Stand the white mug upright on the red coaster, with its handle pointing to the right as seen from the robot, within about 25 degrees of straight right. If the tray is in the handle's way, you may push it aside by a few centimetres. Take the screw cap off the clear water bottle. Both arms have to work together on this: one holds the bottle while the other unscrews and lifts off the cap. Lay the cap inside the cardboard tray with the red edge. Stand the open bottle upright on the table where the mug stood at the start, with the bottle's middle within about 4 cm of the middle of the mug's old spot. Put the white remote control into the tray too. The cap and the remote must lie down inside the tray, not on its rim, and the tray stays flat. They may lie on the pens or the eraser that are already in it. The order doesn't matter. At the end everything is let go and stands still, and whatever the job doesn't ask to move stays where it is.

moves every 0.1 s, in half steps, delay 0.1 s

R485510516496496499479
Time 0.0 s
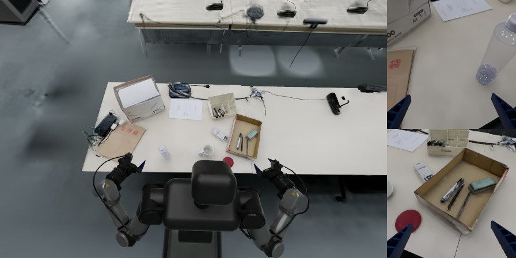C567 R617766307473558577594498534101e598738203 L411768313533559574591501458101e423743212

R472520534492492497479
R448530563487482494487
R433538579483478491500e575490564
R421542593481474489500e583488590
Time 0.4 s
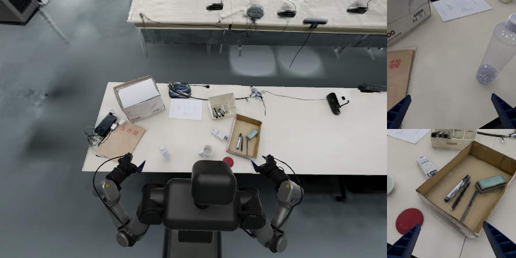C567 R611771315470565570592499540080e604738209 L411768313533559574591501458101e423743212

R417548592478472488500
R416548598480472489500
R418546598480472487500
R418546598480474485500
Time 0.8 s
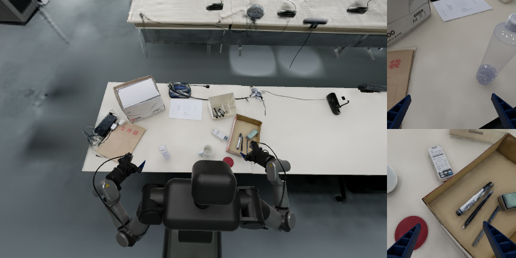C567 R595782333465577553583499556080e617737232 L411768313533559574591501458101e423743212

R419544601482474485500e506486667
R417544602482474485500e484484668
R423544601483474481500
R422538595486476484500
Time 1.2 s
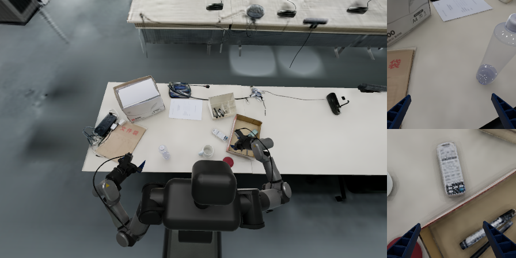C567 R580793352467588535572500569080e617736264 L411768313533559574591501458101e423743212

R423536589488478486500
R443526566489484490500e438472602
R456516548493488493500e454468576
R486506526497494493500
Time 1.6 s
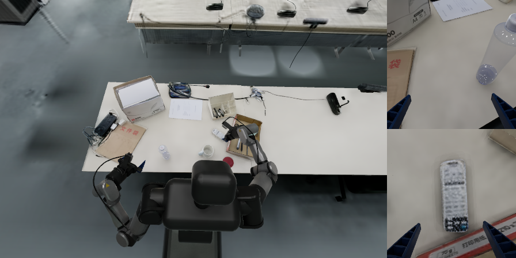C567 R568800367471593523562500578080e604733287 L411768313533559574591501458101e423743212

R491502509
hold
hold
hold
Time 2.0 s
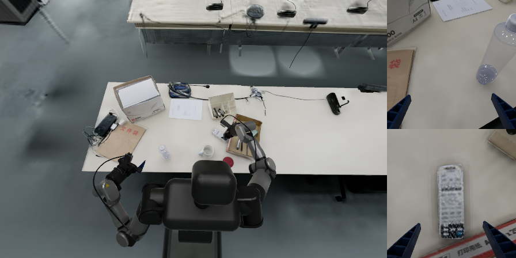C567 R566800369472594521561500579080e601731292 L411768313533559574591501458101e423743212

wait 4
R495518505
R490536511
R482558513
R477570517500502502500
R477566515
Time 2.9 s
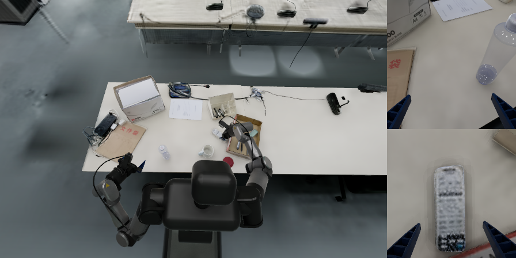C567 R564809371472594522561500579080e596733293 L411768313533559574591501458101e423743212

R482552511
R488536510
R491530509
R495516505
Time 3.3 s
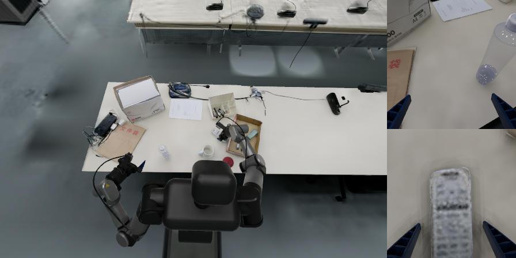C567 R561818373472594521561501579080e589735296 L411768313533559574591501458101e423743212

R496504501
hold
hold
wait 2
R502500502500500500460
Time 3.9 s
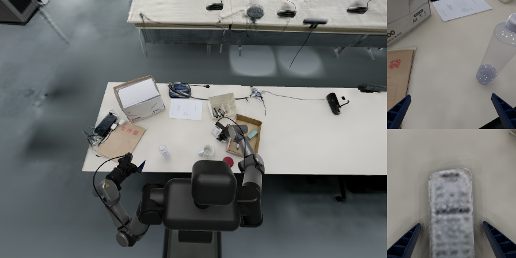C567 R561820374472594521561501579080e587735297 L411768313533559574591501458101e423743212

R502500502500500500460
R500500500500500500460
R498500500500500500460
R500500500500500500460
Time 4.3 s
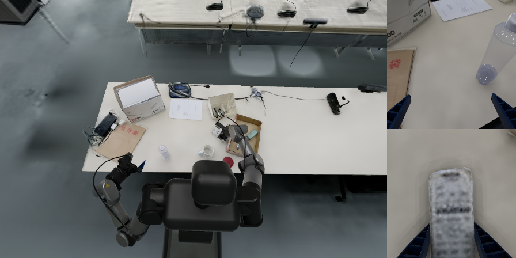C567 R561820374472594521561500579050e587735297 L411768313533559574591501458101e423743212

R500500500500500500460
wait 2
R500482500
R500462500
R504454503
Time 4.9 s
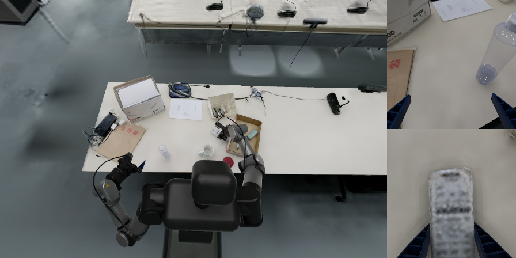C567 R560818374472594521561501579050e588735297 L411768313533559574591501458101e423743212

R506458501
R504476501
R504492501
hold
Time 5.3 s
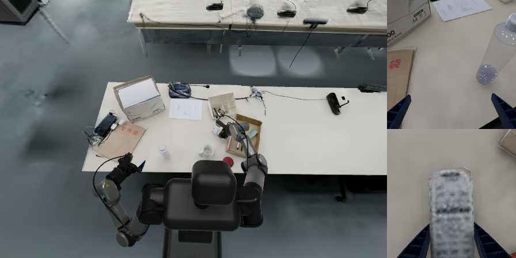C567 R560812374472594521561500579050e591733296 L411768313533559574591501458101e423743212

hold
R504498501
R504498501
hold
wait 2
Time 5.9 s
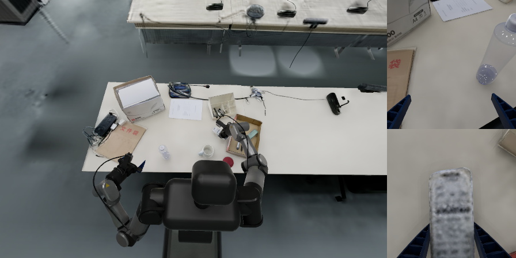C567 R560812374472594521561500579050e592733296 L411768313533559574591501458101e423743212

R500476500
R500452500
R504416503502502500490
R508392501502504500490
R551420486504524499490
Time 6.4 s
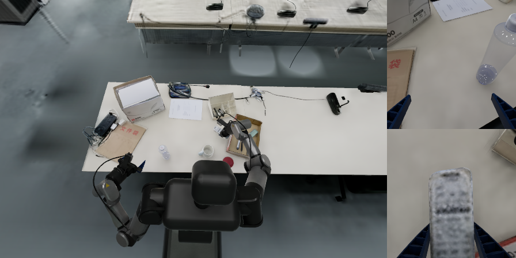C567 R561800373472594521563502578050e597731295 L411768313533559574591501458101e423743212

R590464468502542498490
R620504446498550498490e591488423
R622512444500554500490e585482420
R626514443500554498490
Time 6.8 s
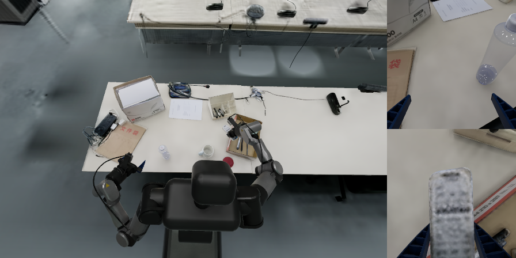C567 R578793367480593530584501555050e611728285 L411768313533559574591501458101e423743212

R623516440498554498490
R618520444498554498490
R616528443498554500490
R587562447500540500490
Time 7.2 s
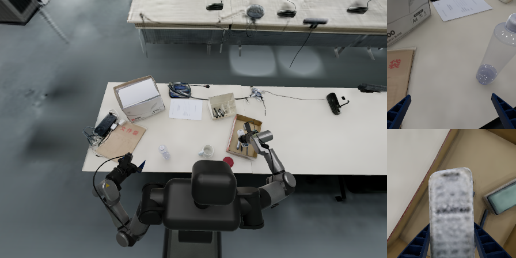C567 R600795357492594534597500522050e621726271 L411768313533559574591501458101e423743212

R558590452500526498490
R520592465498514502490
R503580480
R495554495
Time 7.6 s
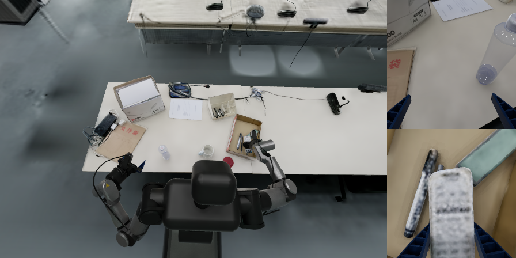C567 R613810349500593536600500501050e622730262 L411768313533559574591501458101e423743212

R497542495
R498522500
R498510500
hold
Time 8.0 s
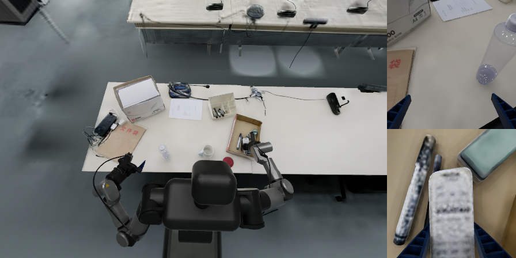C567 R613817348500594535600500500050e620733262 L411768313533559574591501458101e423743212

hold
hold
hold
hold
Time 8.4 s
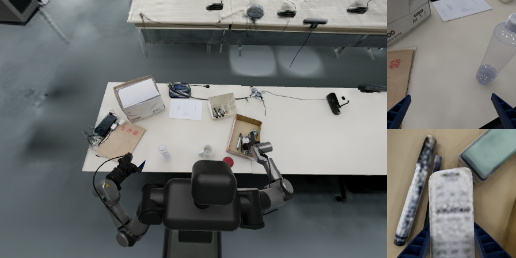C567 R613817348500594535600500500050e620733262 L411768313533559574591501458101e423743212

hold
hold
hold
hold
R500500498500500500515 L506506501502504498500
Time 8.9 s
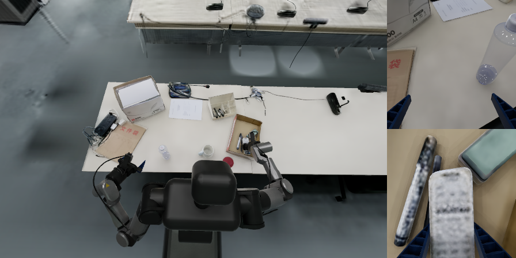C567 R613817348500594535600500501050e620733262 L411768313533559574591501458101e423743212

R500500498500500500515 L512512502505506497500
R500500500500500500513 L520518501509510495500e498488488
L524522502511512494500e494484485
R500478490 L527534496509516491500
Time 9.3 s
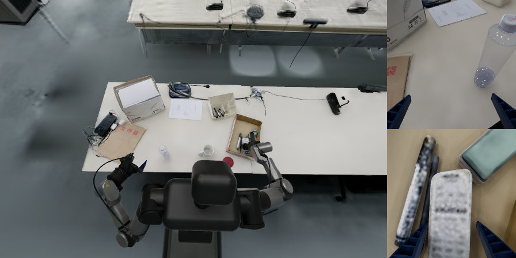C567 R613817348500593535600500501063e620733262 L414770314539554575588502453101e424743212

R499454482 L533536499512518490500
R487422480496496497500 L540540504514520486500
R469404481494494497500 L544542505517522484500e489506519
R433406491492488497500 L546542505517524482500e478500521
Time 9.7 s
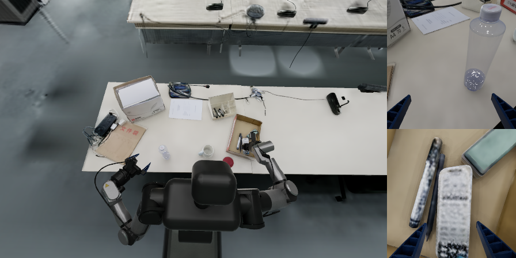C567 R610807344499594533600500502063e623729261 L421778314552543573581502441101e424745214

R408418496489486494500 L542546501513524484500
R381444498487482494500 L538538504512520486500
R369466498485480494500 L533530507512518488500
R363478495483478493500e460476603 L528526504508516487500e473498530
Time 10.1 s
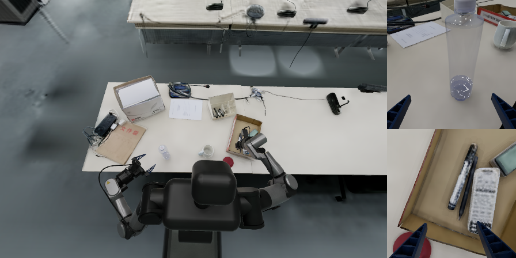C567 R592793342501597524599496511063e621725270 L428786314567530568571501429101e421747219

R365476499485478494500e462436615 L526522504508514489500e468490525
R375474499485478490500 L518520501503510494500
R378472501488478488500 L516514501503508494500
R381476499487478490500 L508504501
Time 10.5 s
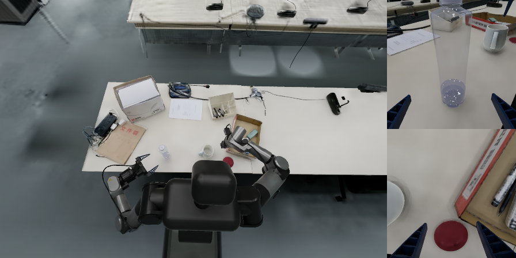C567 R564790339503599511597495525063e611717291 L433790314574523563564500424101e417747224

R391476499490480488500 Le478482499
R421482502491486491500e420452560 Le473474494
R443486503495490493500 L501506494
R477494504 L501504496
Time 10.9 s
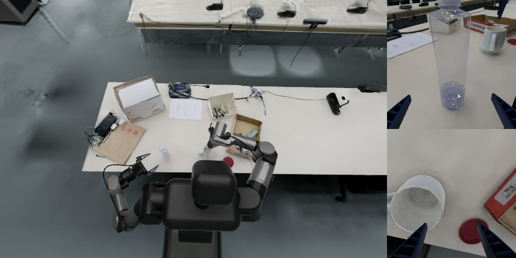C567 R545787338508600504593492537063e595708306 L433790315575521562563501423101e414745225

R490498498
hold
hold
hold
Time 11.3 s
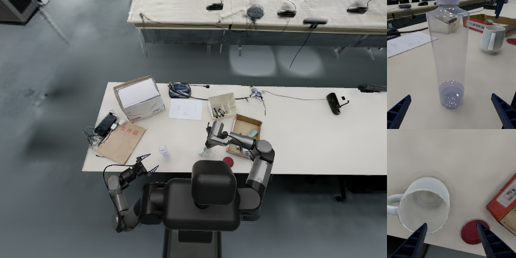C567 R542786339508600504592491538063e592708308 L433791314576521562563501423101e414745225

hold
hold
R498522498500500500480 L514510512
R498544498500500500480 L529520523
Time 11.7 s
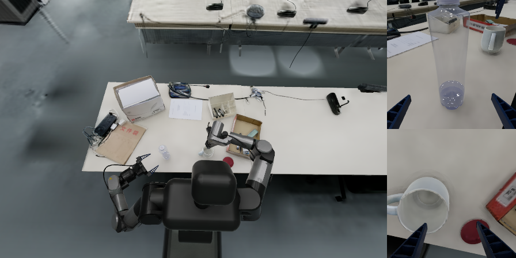C567 R542787339509600504592490538060e592708308 L434791315575521562563500423101e414745226

R499566494498500500488 L552530541
R501576494e490514502 L567536553
R501566494e489502504 L569526553e514520528
R506546499 L561518548e510516526
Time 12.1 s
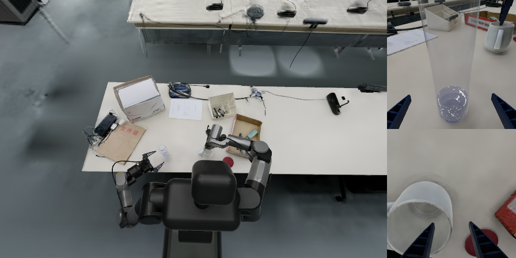C567 R543799338509600503592491537044e590711308 L443797323575522562564500423101e418749230

R502522502 L547510536
R498508498 L538506528
R496502497e497486504 L520502515
Re497486504 L509500506
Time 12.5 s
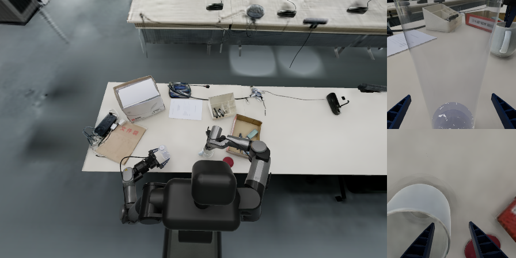C567 R543803338509600503592490537044e589712308 L451800329575522562564500423101e419751233

hold
hold
hold
hold
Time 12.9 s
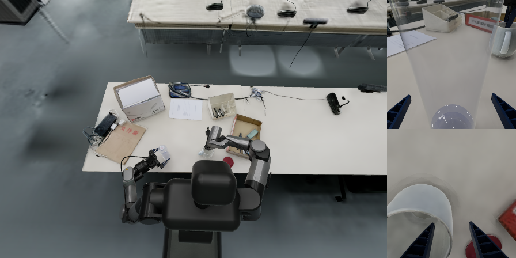C567 R543803338509600503592490537044e589710308 L452800330575521562563500423101e419752234

hold
hold
hold
R500500502500500500460 L500500500500500500460
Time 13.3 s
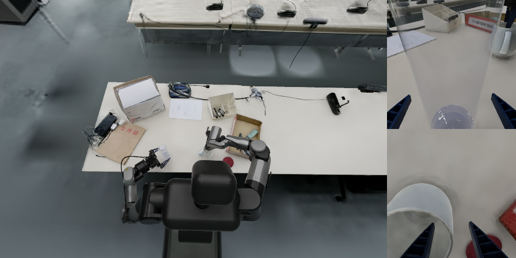C567 R543803338509600503592490538044e589710309 L452800330575521562563501423101e419752234

R500500500500500500460 L500500500500500500460
R500500500500500500469 L500500500500500500460
R502500500500500500489 L500500500500500500460
L500500500500500500460
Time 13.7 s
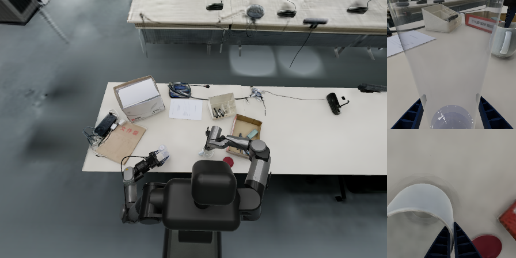C567 R543803338509600503592491538003e589710309 L452800330575521562563501423062e419752234

L500500500500500500460
L500500500500500500460
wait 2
R500480500 L500486500
R500462500 L500472500
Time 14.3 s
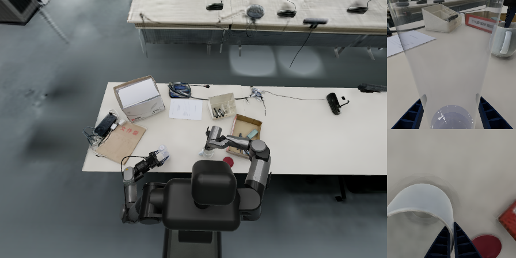C567 R543803338509600503592490538004e589710309 L452799330576521562563500423062e419752234

R497452506 L498468498
R495454505 L496472499
R495472503e501466506 L496484499
R497488504e497474506 L494494499
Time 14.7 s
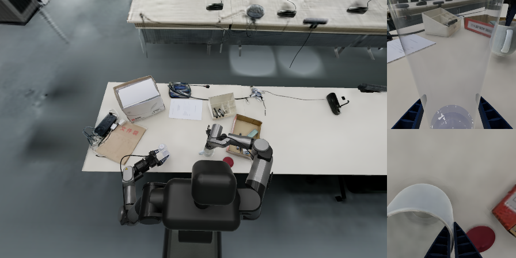C567 R543795338509600502592491538004e590706309 L453794330576521562563500422062e418750232

R501496506 L494498497
L496498499
L496498499
L496500499
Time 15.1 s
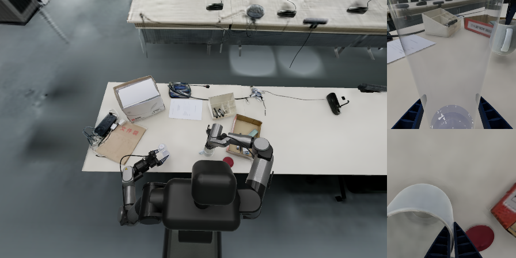C567 R543795338509600503592490538004e590703310 L453794330576521562563500422062e418750231

hold
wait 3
R506500501500478500497
R514500504500456500497
R522500503500440500497
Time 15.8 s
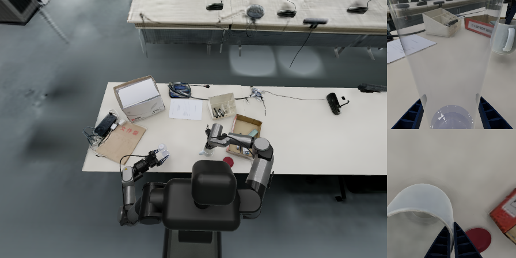C567 R543794338509600504589491544004e590703309 L452794330576521562563500423062e418750231

R526500502502430500497
R522500499502426500497
R521500495500426498497e528480488
R520502491498428498497e526484488 L522500501
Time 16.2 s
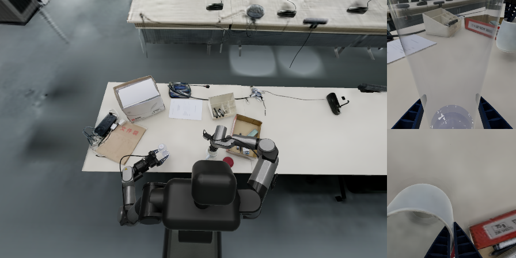C567 R547794339505600508552490585004e597700307 L452794330576521562563500423062e418750231

R518500491500428500497 L544500503
R516500486500428500497 L581500503
R518502478500426500497 L600500506
R516504474498426500497 L621498505
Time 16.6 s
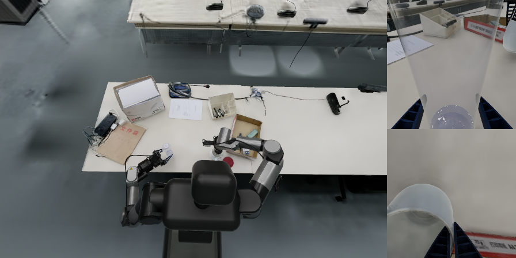C567 R550794338500600510499490599004e602697304 L462794331575522563564501423062e421751229

R518504473498428498497 L627498506
R517502466500428498497e537506473 L631498506
R518502464500428500497e539508470 L628496508
R521504459498428500497 L630492508e549524510
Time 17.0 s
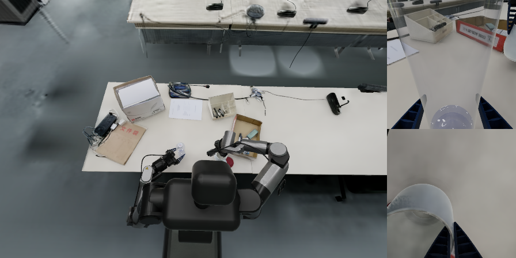C567 R552794333495599509446490584004e608696300 L486795333575523563564500423062e429755228

R523502459498428500497 L630492508e548524516
R528502454498428500497 L632492511
R532504452498428500497 L632492509
R534510451498428500497e534502463 L626490508
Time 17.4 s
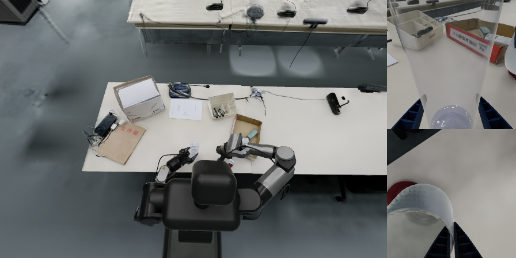C567 R556794326492599506414490549004e614695295 L508795334575523563564500423062e437759231

R536516451498428500497e532508463 L618494508e539518538
R529528460498446500497 L584508507e512510542
R519536471500464500497 L554522502
R509534483500482500497 L522530499
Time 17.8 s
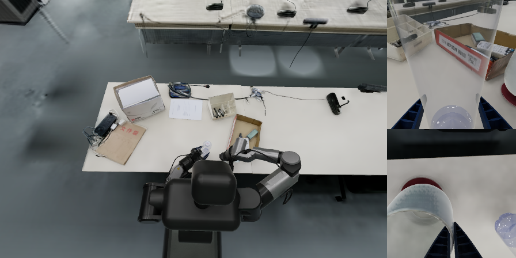C567 R562798317490600501401490499004e619695288 L530796336575522562564500423062e445763238

R508530489 L512520500
R503518496 L508508501e478498525
R501508496 L506500501e477498521
R501502496 L505500497
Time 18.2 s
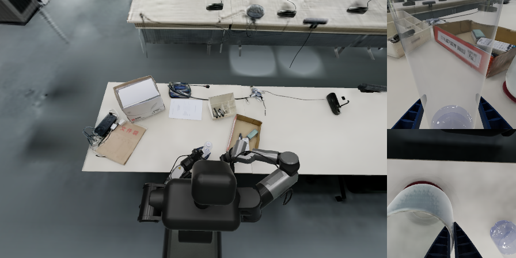C567 R563802316490600500401490494004e620697288 L532800336575521563564500423062e443763241

R501502496 L504500499
R501502496 L504500499
R501502496 L504500499
hold
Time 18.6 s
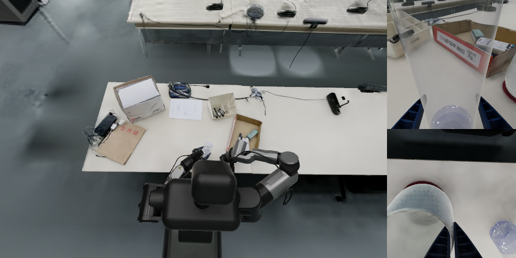C567 R563802316490600500401490494004e620698288 L532800336575521562564500423062e442763242

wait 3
R500500498500500500540
R500498498500500500540
R502474500498500500539
R502450500498500500520
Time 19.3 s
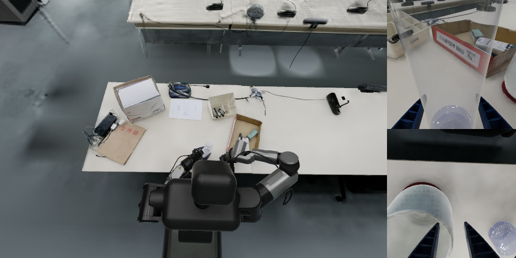C567 R563802315490600499401490494038e620697288 L532800336575521562563500423062e442763242

R494412513502510498507
R488388514504522499500
R467372527504548499500
R456372536503570496500
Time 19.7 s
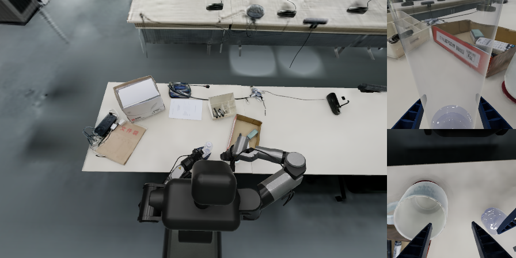C567 R561784316492600499401492509051e620689287 L532800336576521562563500423062e442763242

R443386544505580497500e461472540
R439400543503584496500e450476551
R437426539501586496500
R437442543501588496500
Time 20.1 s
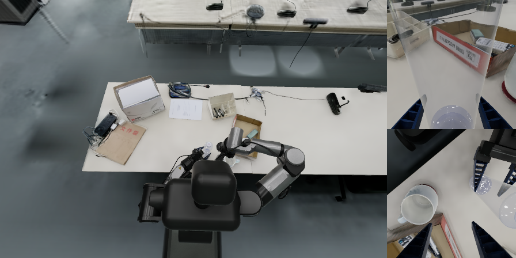C567 R553765321495600502419495559051e614683293 L532800336576521562563500423062e442763242

R437458539498588498500
R439464539498590498500
R442472535498586500500e428468533
R444478534498584500500e429464525
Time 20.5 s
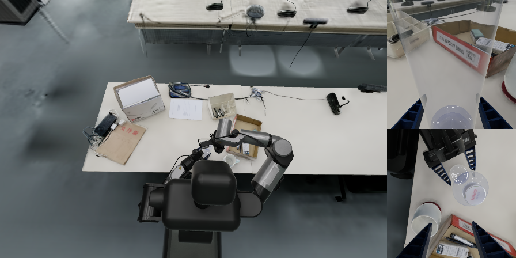C567 R539756329500600501482499598051e599679304 L532800336576521562563500423062e442763242

R459482530498564500500
R468488521498544500500
R484494512500524500500
R493498505e490486498
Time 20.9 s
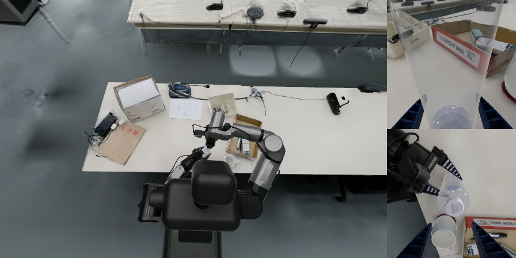C567 R531753333500600500524500597051e589675308 L532800336576521562563500423062e442763242

Re496488497
hold
hold
hold
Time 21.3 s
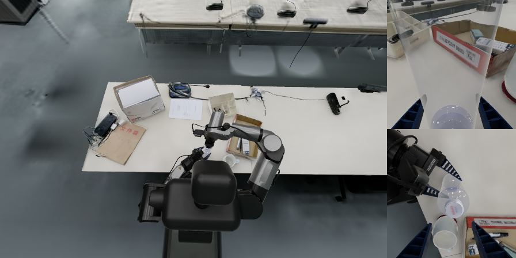C567 R531753334500600500525500597051e588674308 L532800336576521562563500423062e442763242

R501518504
R505538507
R506550501
R502552498e491502503
R501544496e490496502
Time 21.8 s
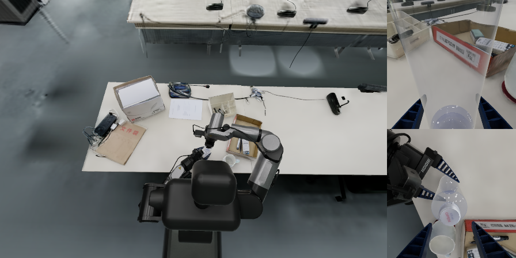C567 R531760335500600501526500597051e588676308 L532800336576521562563500423062e442763242

R504534499
R500518500
R500508498
hold
